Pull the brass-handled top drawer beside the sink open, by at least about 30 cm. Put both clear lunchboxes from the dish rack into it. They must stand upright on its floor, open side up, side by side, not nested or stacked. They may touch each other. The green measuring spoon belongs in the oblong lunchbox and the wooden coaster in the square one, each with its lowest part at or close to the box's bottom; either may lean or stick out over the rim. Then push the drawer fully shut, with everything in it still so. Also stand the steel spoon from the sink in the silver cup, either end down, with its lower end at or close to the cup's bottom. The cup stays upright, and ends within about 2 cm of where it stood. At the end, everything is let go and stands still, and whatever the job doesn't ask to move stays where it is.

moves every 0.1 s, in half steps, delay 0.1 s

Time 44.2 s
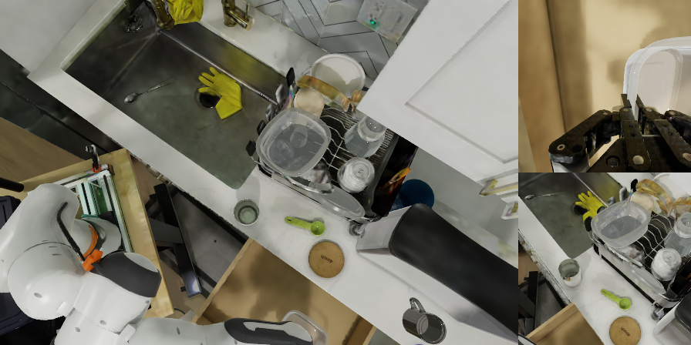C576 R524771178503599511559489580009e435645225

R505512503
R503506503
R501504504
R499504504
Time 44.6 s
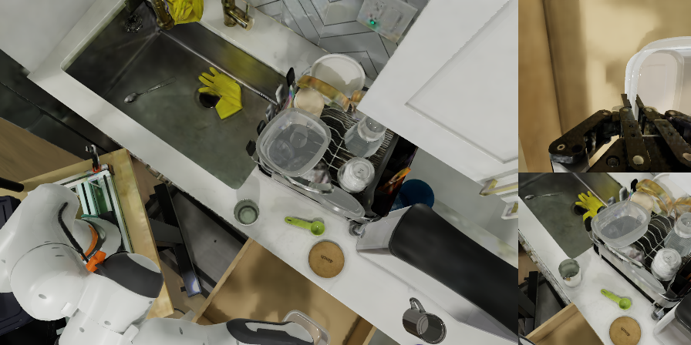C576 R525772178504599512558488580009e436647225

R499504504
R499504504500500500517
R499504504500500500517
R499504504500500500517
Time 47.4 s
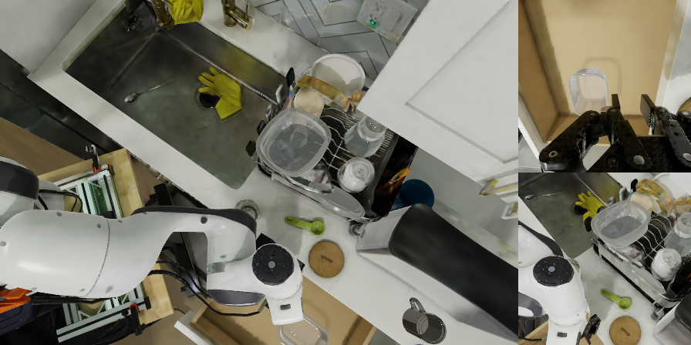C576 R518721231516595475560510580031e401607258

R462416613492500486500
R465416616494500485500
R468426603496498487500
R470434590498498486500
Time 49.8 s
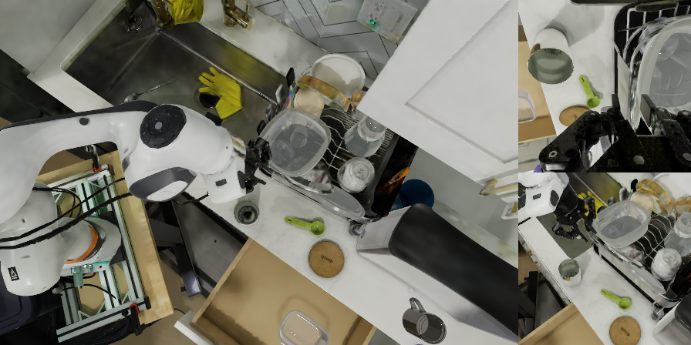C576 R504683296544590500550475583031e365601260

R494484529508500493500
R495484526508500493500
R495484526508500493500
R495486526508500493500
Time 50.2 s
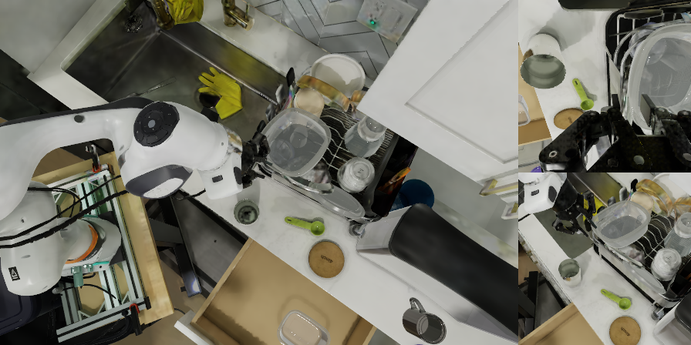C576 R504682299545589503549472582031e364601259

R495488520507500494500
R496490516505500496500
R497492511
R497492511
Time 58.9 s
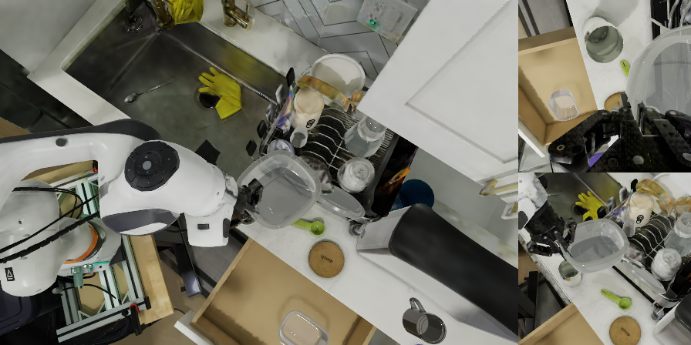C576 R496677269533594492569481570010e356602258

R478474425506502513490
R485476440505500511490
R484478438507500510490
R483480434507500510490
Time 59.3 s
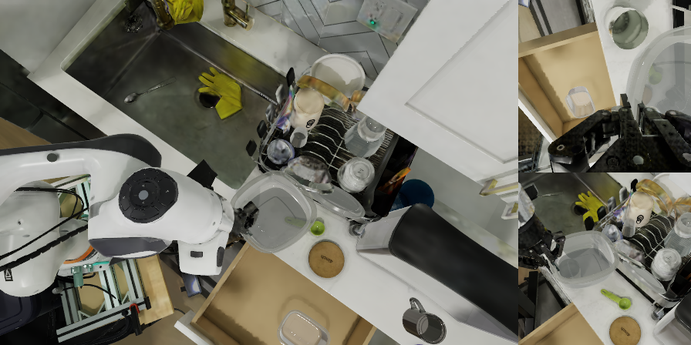C576 R492676258528596490573485566010e354603258

R479480423506502513490
R486482437507500510490
R487486435507498510490
R487494433507498510490
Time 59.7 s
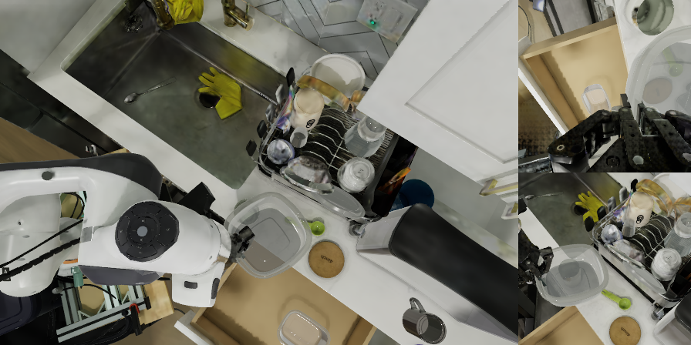C576 R488675246522597489577489563010e353603257

R486498423505498511490
R492498436505498509490
R495508433507496508490e523496485
R498520430507496508490e528494483
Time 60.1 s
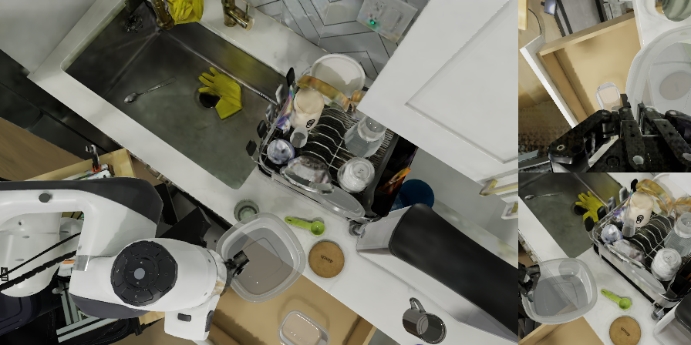C576 R485676236518598490579492560010e353603257

R498530421505494511490
R504528434505494509490
R507544440505492509490
R510554441505490509490
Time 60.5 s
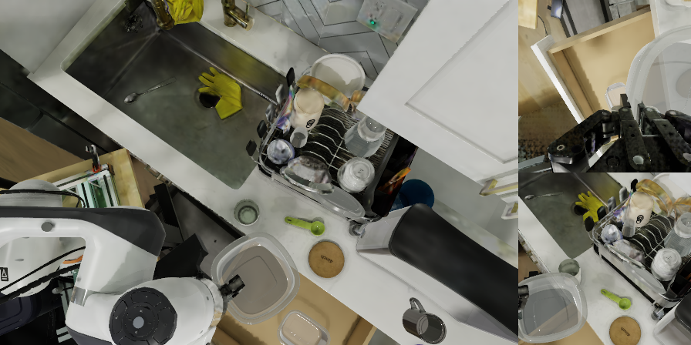C576 R482680226514599493580493559010e355603255

R512566434505488509490
R517558445504490505490
R519568451505488503490
R523574458508486500490
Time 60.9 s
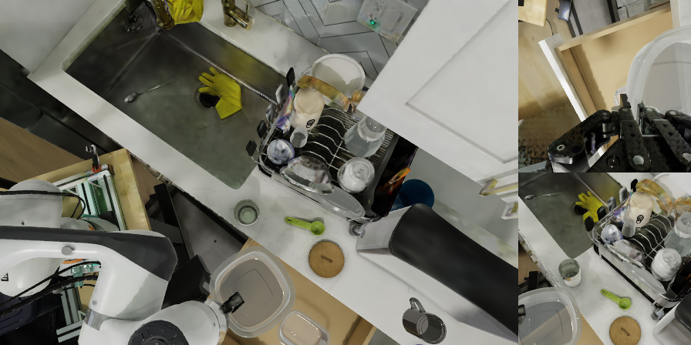C576 R481689218510599494579495561010e360602254

R522586460510486499490
R522572469510488499490
R524576476512486499490
R528580481512484497490
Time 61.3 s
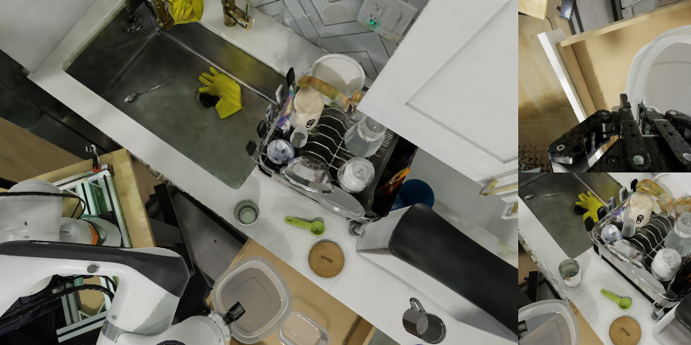C576 R481700212509600497577495564010e366602252

R532590482513484496490
R529576485512486497490
R532580487510486497490
R534584488509486495490
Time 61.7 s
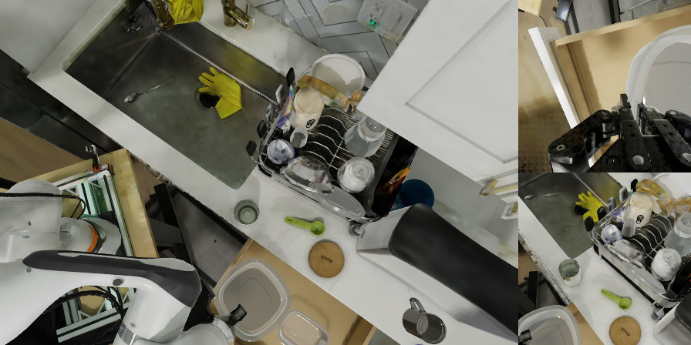C576 R482712210509600502573492568010e374602252

R534592488511484495490
R529578485509486495490
R530582481507486496490
R532586480508486493490
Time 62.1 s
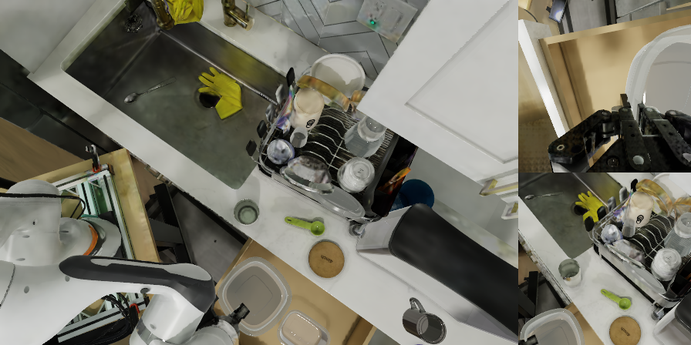C576 R484724210510599508569487571010e383602251

R534594480508486493490
R529580477505488496490
R530582473503486497490
R535584471505486494490
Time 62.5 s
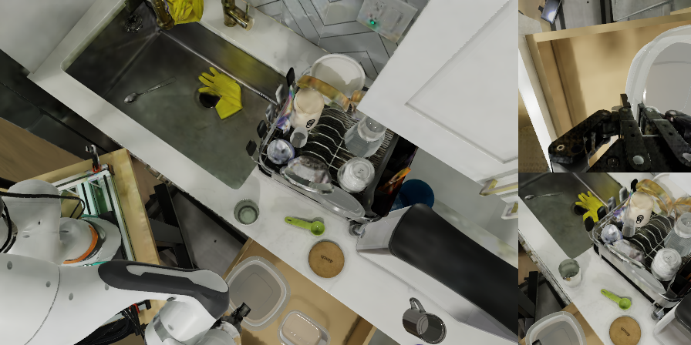C576 R484736210511599513565483574010e394605252

R539590470507484494490
R535578469503488495490
R535584469501488496490
R534590473501490496490
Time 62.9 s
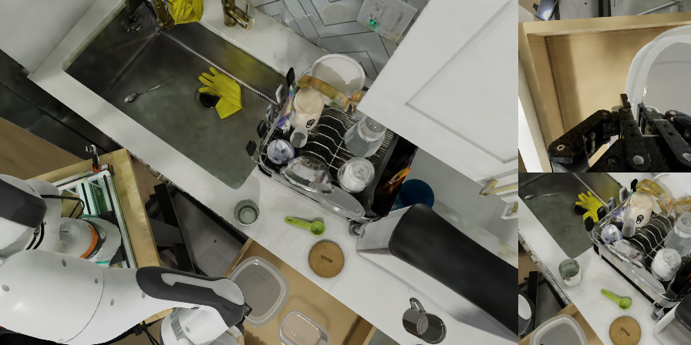C576 R486747208511598518561480577010e406609252

R534598475502490493490
R530580475501492496490
R526582476499492496490
R527578480498494494490
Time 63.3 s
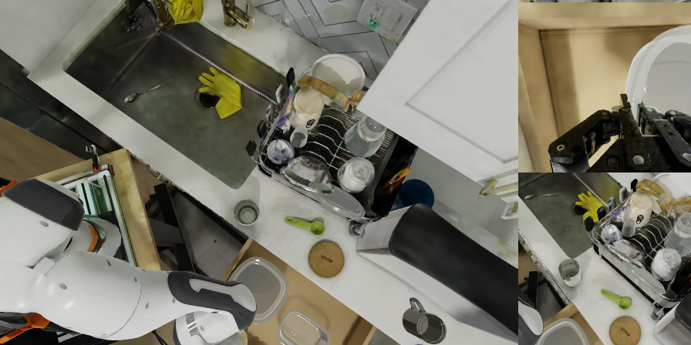C576 R487759208510598520559478578010e416615251

R527574486498496494490
R525568484498496494490
R522552483498496494490
R522544483498496494490
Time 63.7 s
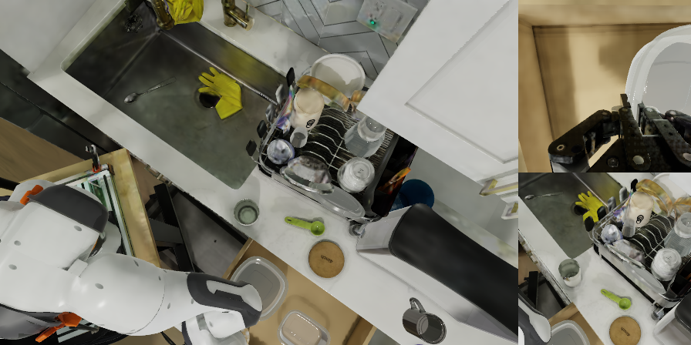C576 R487768208510598520558478579010e422619250

R522538483498498492490
R522534483498498492490
R520534484498498492490
R520534484498498494490
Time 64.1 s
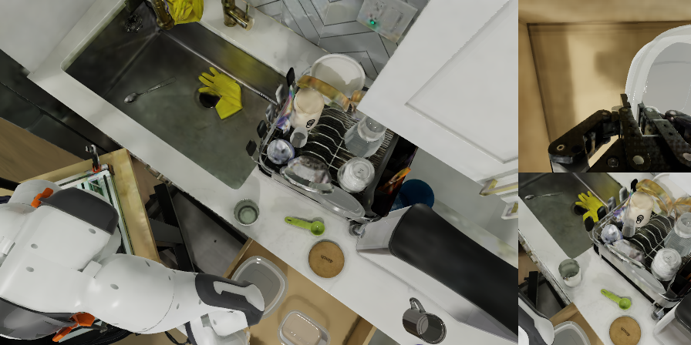C576 R488772208510597520558478578010e425622249

R520534484498496494490
R520534484498496494490
R520530484498496494490
R518524482498498494490
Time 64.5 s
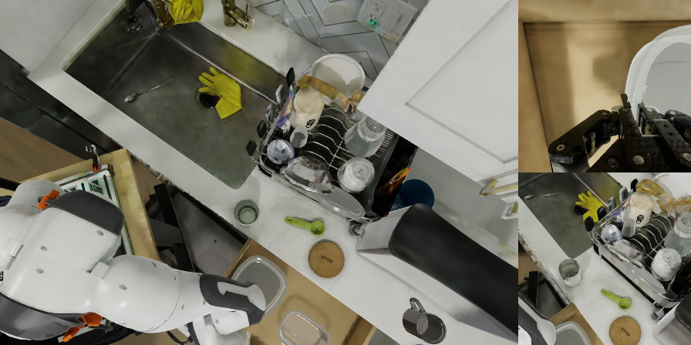C576 R488775209510597520558478579010e426623249

R518518482498498492490
R518514482498498492490
R518512482498498492490
R518512482498498494490
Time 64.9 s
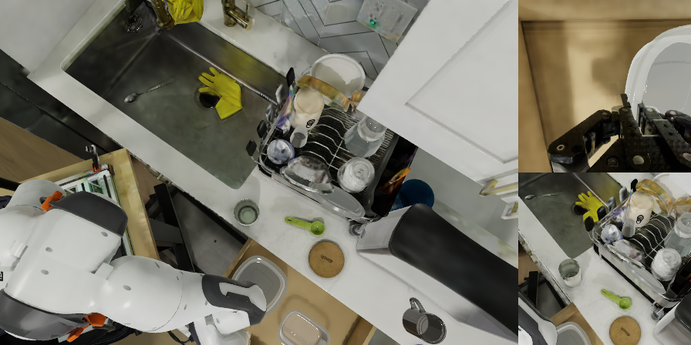C576 R488775208511597520558477578010e427624248

R514512485498496494490
R509512489
R505508494
R502504499
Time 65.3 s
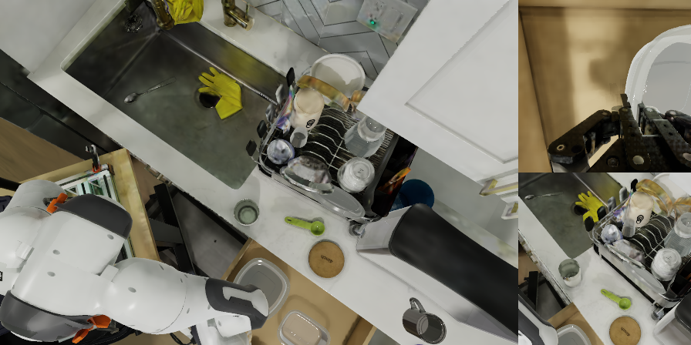C576 R490777206513597520556477579010e429626248

hold
R501496504
R499496502
R498496501
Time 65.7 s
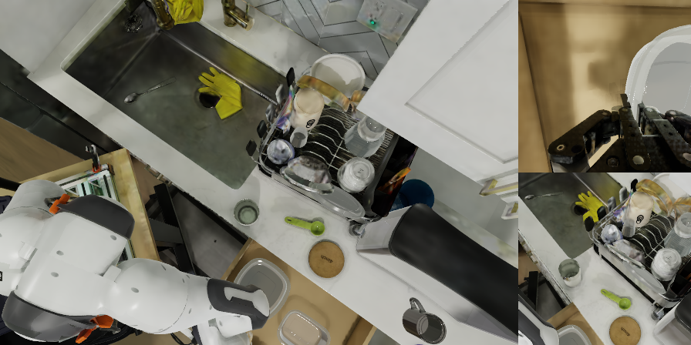C576 R490777206513597520556477580010e429626247

R498496501
R498496501
R498496501
R498496501
R498496501
R498496501
R498496501
R498496501
R498496501
R498496501
R498496501
R498496501
R498496501500502500516
R498498501501502502516
R496498501501502502516
R496500501501502502506
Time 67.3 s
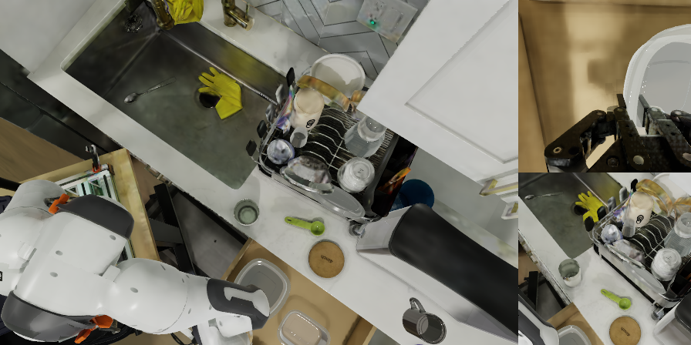C576 R491777206513597519556477580026e429626247

R495500504
R497500503
R497500503
hold
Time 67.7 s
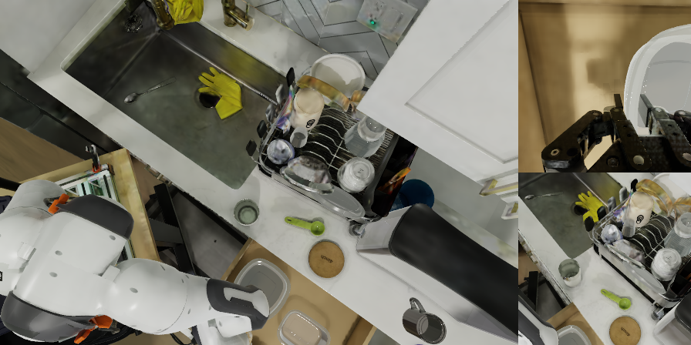C576 R490777206513597519557477579026e429626247

hold
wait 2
R494454495
R490410486
R504378513502490493500
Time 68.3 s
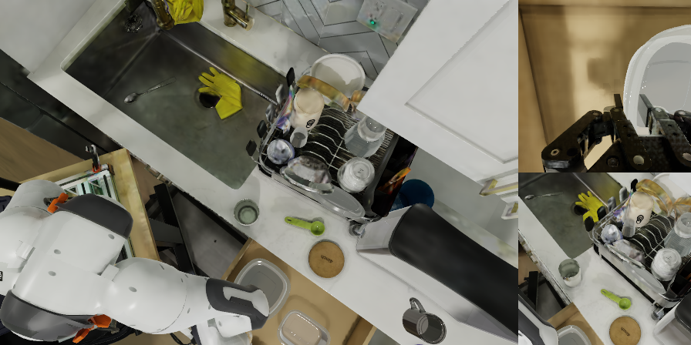C576 R490774205512597519557478579026e426623248

R519362544504484486500
R534368580507478481500
R539382599507474481500
R543394604506472479500
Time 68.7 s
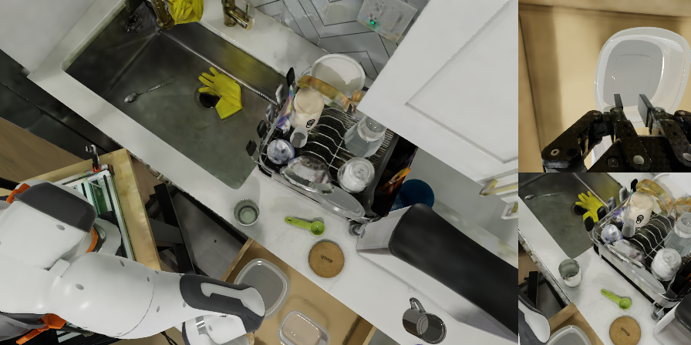C576 R495754213518595524548470582026e415614251

R547402603506472479500
R550406600505470480500
R551406598503468480500
R556406598496466480500
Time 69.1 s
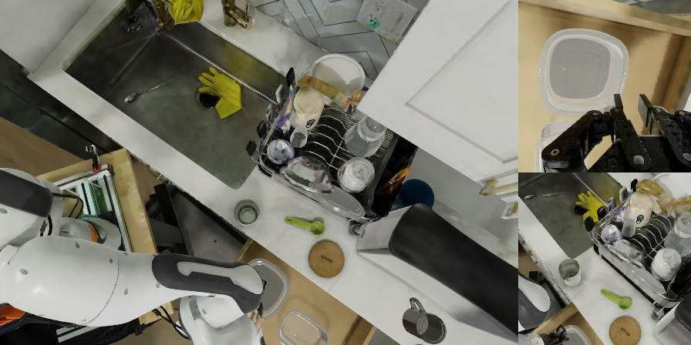C576 R503739230524592531535462586026e404608254

R558408598492466481500
R561410601489468484500
R565412602485470486500
R566424589482476489507
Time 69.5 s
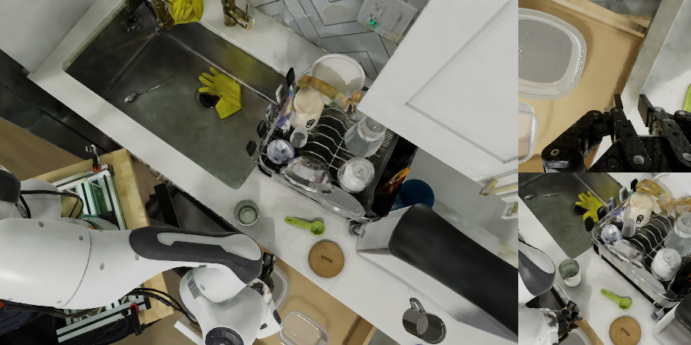C576 R510725247527591532517462591026e398605257

R564434577479480492507
R560448564479484494506
R552464543482490495500
R549472534484492494505
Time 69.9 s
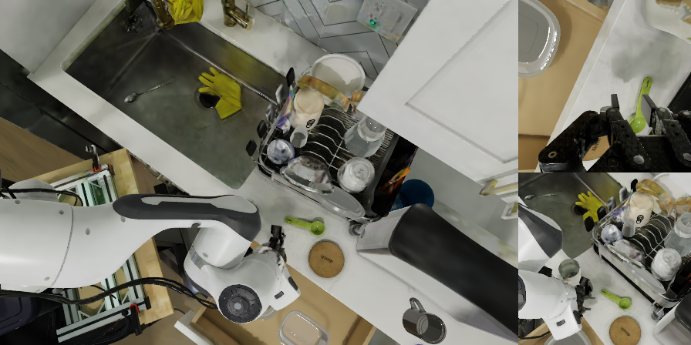C576 R516716259526593527508470595032e395604259

R545476526482492497506
R543478527484494496505
R543480527484494496500
R540484524487494498500
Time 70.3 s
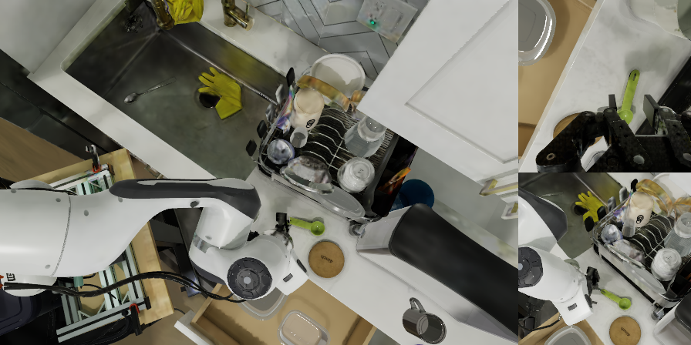C576 R519713264526594522504476597038e395604260

R539486518489496497500
R537490514491496496500
R537492512491496496500
R535492513491496498500
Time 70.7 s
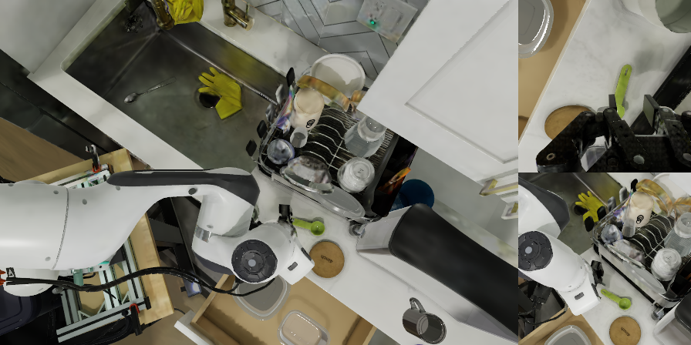C576 R521711266526595519502479598038e395604261

R536492515491496498500
R534496511491498498500
R531500508494498500500
R528502504
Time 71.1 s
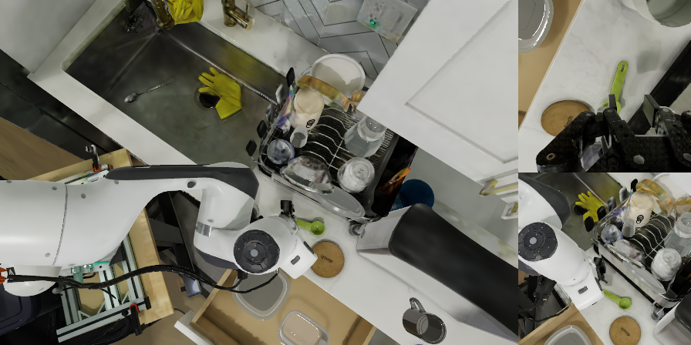C576 R522709268526595517501482598038e395604261

R528504502
R527504500
R527504500
R525506501
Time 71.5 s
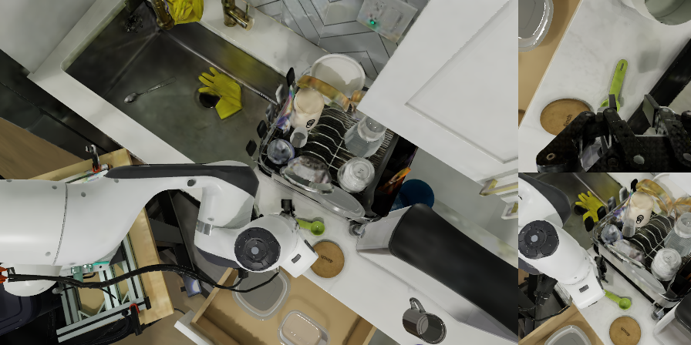C576 R523709268526595517501483598038e396605261

R520506498
R513506496
R505502494
hold
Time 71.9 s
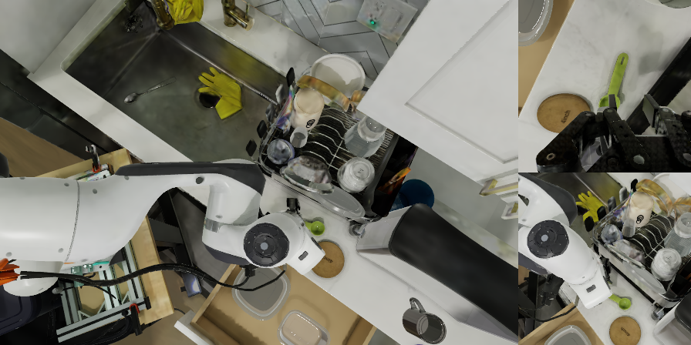C576 R526710268526595516501484599038e398605262

R496496499
R494496502
R494496502
R494496502
R494496502
R494496502
R494496502
R494496500
R494496500
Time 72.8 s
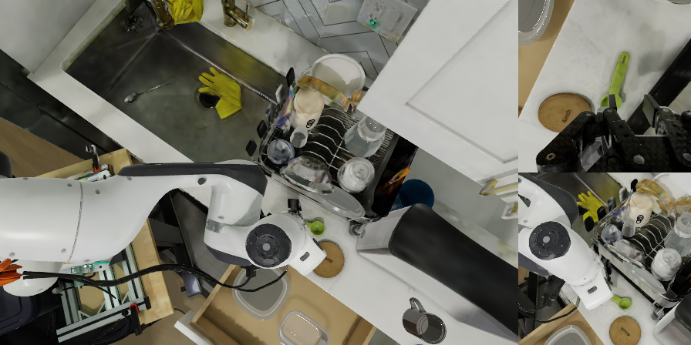C576 R526710268526595516501484599038e399606262

R494498500
R494500500
R494502500
R496502499
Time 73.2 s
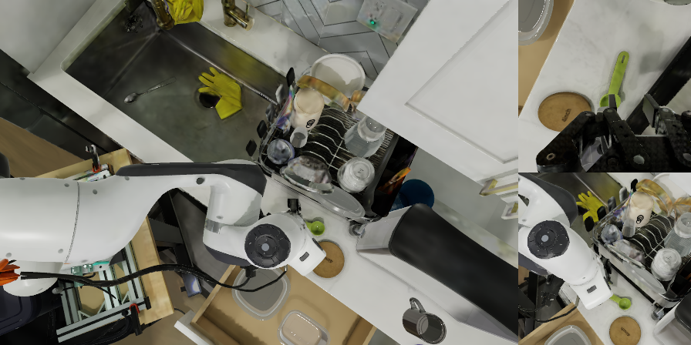C576 R525710268526595516501483599038e398605262

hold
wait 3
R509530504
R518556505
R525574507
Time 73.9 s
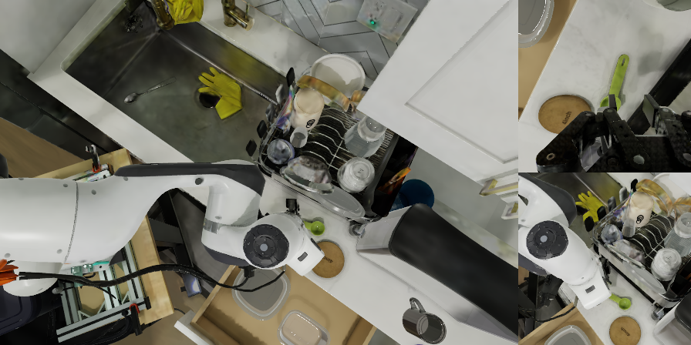C576 R524711268525595516501484599038e399606262

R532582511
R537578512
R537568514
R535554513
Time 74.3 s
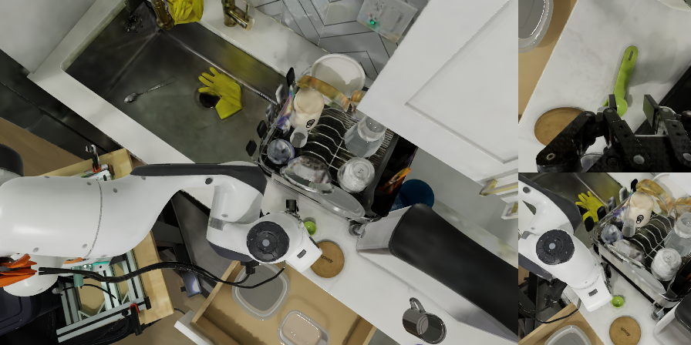C576 R526721269525596514502485599038e403607263

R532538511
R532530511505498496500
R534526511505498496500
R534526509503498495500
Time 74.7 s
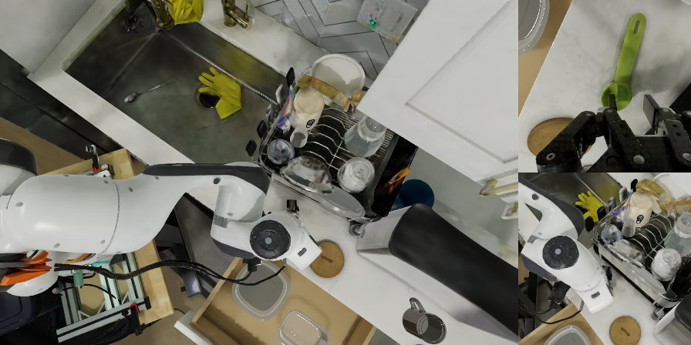C576 R526725270525596514502485599038e406609264

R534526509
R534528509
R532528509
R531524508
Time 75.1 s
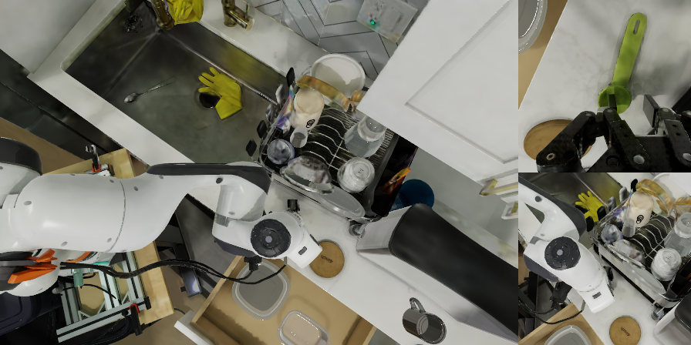C576 R527727270525596514502486599038e408609264

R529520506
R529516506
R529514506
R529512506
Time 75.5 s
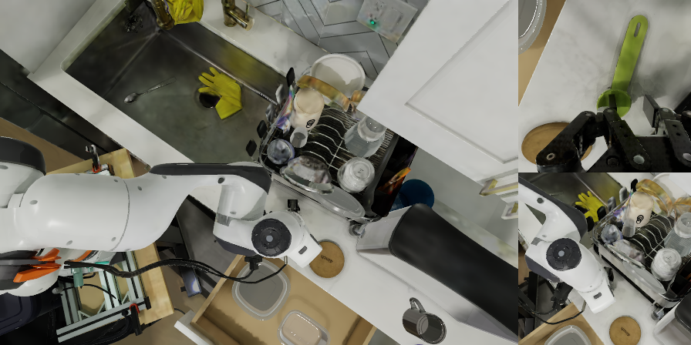C576 R527728270525596513502486599038e409610264

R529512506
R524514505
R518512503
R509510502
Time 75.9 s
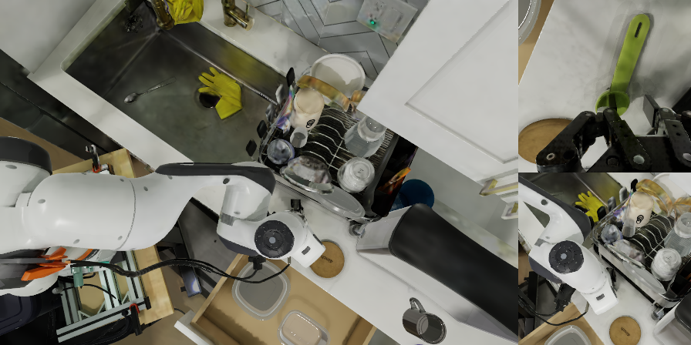C576 R531729271527595515501484599038e410611265

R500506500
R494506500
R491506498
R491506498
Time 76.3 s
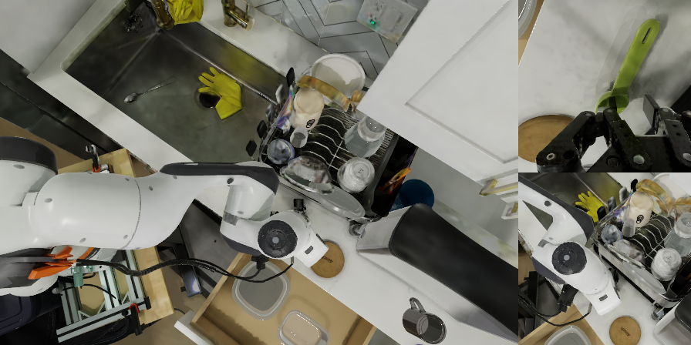C576 R532729271527595515501484599038e412612265

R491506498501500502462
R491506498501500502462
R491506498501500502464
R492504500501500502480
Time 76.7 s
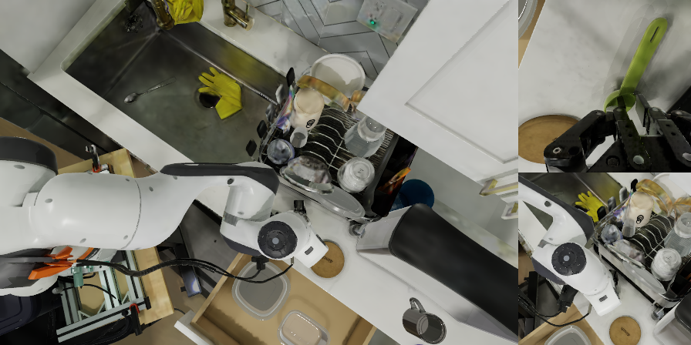C576 R532729271528595515501484599011e412612265

R490506501501500504489
R490506501501500504489
R490506501501500504489
R490506501
R489506499
R490506501
R490506501
R489506499
R490506501
R490506501
R489506499
R490506501
R490506501
R490506501
R489506499
R489506499501500502514
R490506501501500502512
